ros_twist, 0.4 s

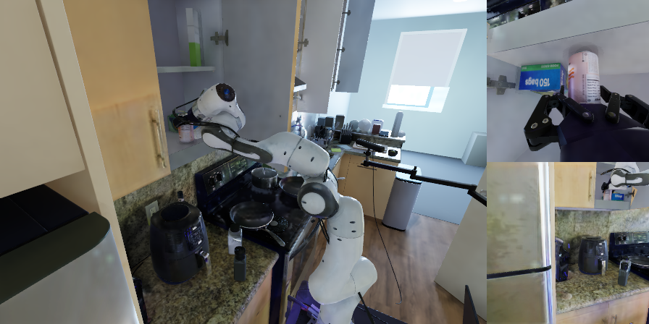R 739 -91 732, 83 -28 -48, 32 95 0, 82. Camera 24 671 986, 44 -80 -40, -88 -48 0

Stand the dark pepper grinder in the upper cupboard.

twist: {linear: {x: -0.003, y: 0.001, z: 0.001}, angular: {x: 0.00, y: 0.00, z: 0.00}}
gripper: {position: 0.082}
